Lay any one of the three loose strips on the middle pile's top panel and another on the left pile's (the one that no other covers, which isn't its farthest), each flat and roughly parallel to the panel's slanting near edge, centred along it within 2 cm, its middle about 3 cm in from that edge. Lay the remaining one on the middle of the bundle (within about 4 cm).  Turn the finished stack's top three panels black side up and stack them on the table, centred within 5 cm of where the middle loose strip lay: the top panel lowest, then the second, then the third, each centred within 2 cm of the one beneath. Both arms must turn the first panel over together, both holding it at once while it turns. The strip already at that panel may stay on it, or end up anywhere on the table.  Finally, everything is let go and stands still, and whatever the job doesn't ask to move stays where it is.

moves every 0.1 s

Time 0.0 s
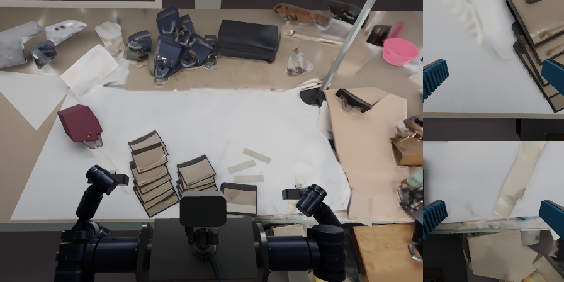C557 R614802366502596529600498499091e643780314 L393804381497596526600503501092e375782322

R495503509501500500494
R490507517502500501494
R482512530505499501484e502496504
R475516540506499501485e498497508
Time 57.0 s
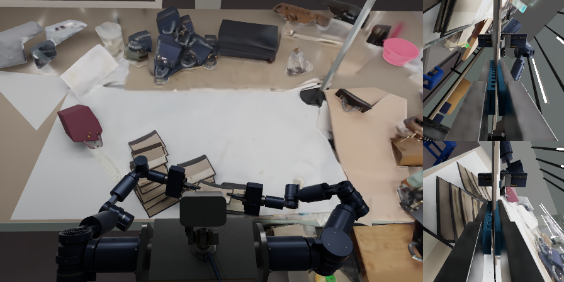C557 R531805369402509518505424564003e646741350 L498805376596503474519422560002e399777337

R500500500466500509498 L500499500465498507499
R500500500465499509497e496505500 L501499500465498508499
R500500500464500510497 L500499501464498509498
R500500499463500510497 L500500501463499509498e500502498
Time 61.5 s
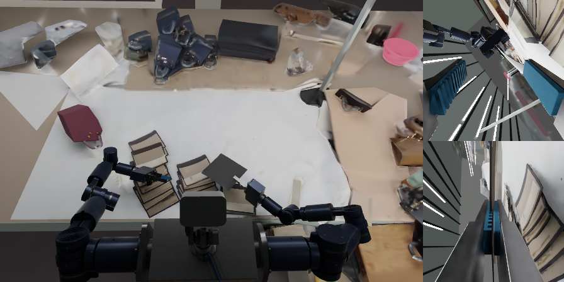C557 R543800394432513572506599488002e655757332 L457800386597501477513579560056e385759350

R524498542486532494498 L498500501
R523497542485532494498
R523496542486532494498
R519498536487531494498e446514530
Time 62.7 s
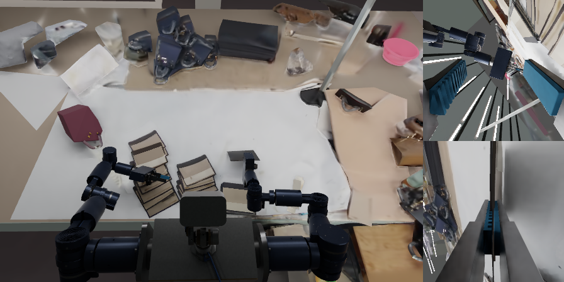C557 R557810423498559581502581441009e627764345 L457800387597501477513579560056e385759350

R500515499500500500540
R500515500500500500540
R500515500500500500540
R500515500500500500538
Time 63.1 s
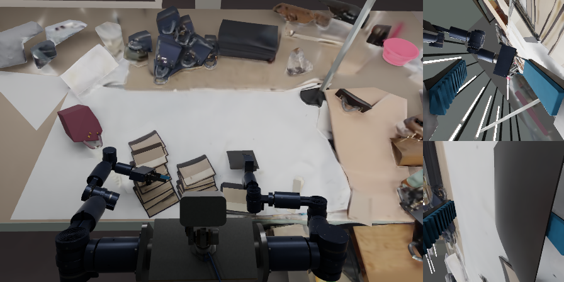C557 R558816423498559581501581441081e626767343 L457800386597501477513579560056e385759350

R500515500500500500518
R500515500
R500515500
R500515499
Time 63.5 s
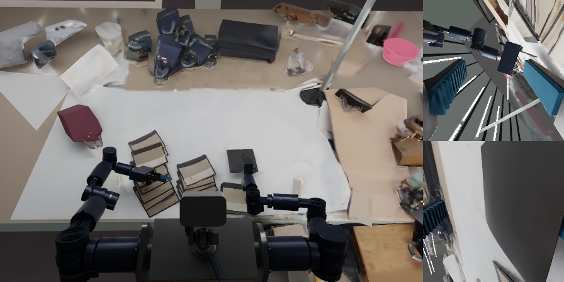C557 R558821424498559581501581442092e626769342 L457800387597501477513579560056e385759350

R500515499
R500508500
R500502500
hold
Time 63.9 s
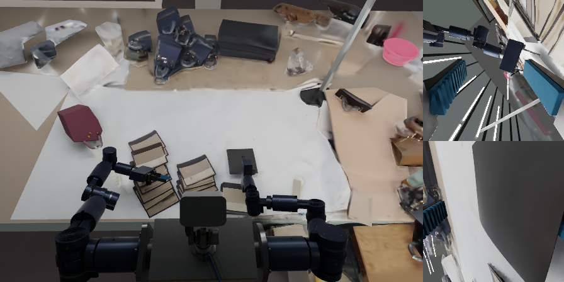C557 R557825423498559581502581441092e625770341 L457800387597501477513579560056e385759350

hold
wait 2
R500496487500500500492
R500492474500500500492
R500487473497494496488
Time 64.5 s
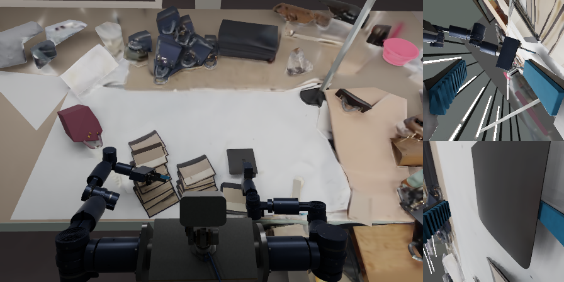C557 R557823416497559580504580441081e627769340 L457800386597501477513579560056e385759350

R500482475495489491489
R501476484491480484488
R503473492488472478491
R511475496487470478489e523462517
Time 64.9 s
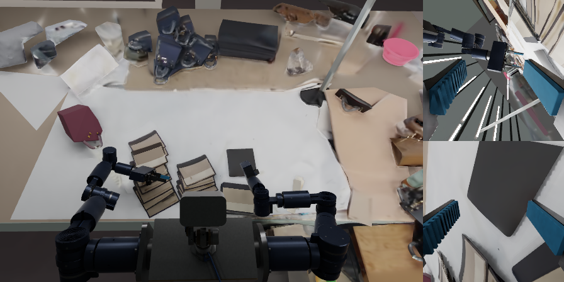C557 R558813409489572569546565439063e635758346 L457800386597501477513579560056e385759350

R519483496487470477490e521467509
R523498492485471479488
R524507491483472481491
R519514489478473486488e502482507
